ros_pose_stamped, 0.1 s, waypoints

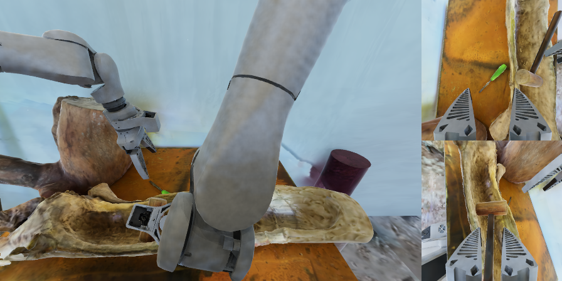R 150 128 148, 52 29 -80, 85 -19 49, 62. L 348 250 212, 18 -13 -97, -98 -7 -17, 119. Base. Camera -116 24 581, 86 -1 -50, -1 -100 1
right_pose: {position: {x: 0.1504, y: 0.1282, z: 0.1481}, orientation: {x: 0.707, y: 0.633, z: 0.307, w: 0.070}}
right_gripper: {position: 0.0621}
left_pose: {position: {x: 0.3478, y: 0.2497, z: 0.2124}, orientation: {x: -0.723, y: 0.682, z: -0.112, w: 0.014}}
left_gripper: {position: 0.1191}
base: {forward: 0.0000, left: 0.0000, turn_left: 0.000}

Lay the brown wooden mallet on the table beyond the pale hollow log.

right_pose: {position: {x: 0.1507, y: 0.1297, z: 0.1473}, orientation: {x: 0.706, y: 0.636, z: 0.303, w: 0.071}}
right_gripper: {position: 0.0617}
left_pose: {position: {x: 0.3477, y: 0.2495, z: 0.2115}, orientation: {x: -0.725, y: 0.680, z: -0.110, w: 0.014}}
left_gripper: {position: 0.1190}
base: {forward: -0.0004, left: 0.0000, turn_left: 0.000}
